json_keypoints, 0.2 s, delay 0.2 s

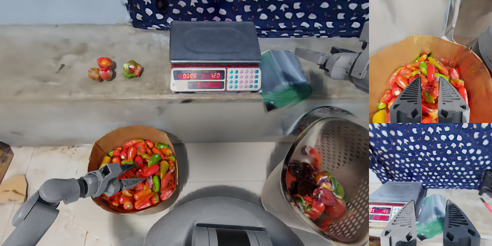R 719 -221 685, 85 11 -52, 12 -99 -2, 101. L 424 352 260, 39 -51 -77, -80 -60 -1, 59. Base. Camera 237 140 1117, 46 3 -89, 6 -100 0
{"right": {"points": [617.9, -234.0, 747.4, 712.4, -160.9, 685.9, 726.2, -280.8, 683.4]}, "left": {"points": [376.8, 413.1, 351.5, 392.4, 328.0, 259.5, 455.3, 375.7, 259.9]}, "base": [0.0, 0.0, 0.000]}

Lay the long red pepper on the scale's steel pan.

{"right": {"points": [617.8, -234.1, 747.4, 712.2, -160.3, 685.9, 726.3, -281.6, 683.4]}, "left": {"points": [374.4, 408.8, 340.5, 388.5, 324.2, 247.8, 451.4, 370.7, 248.0]}}
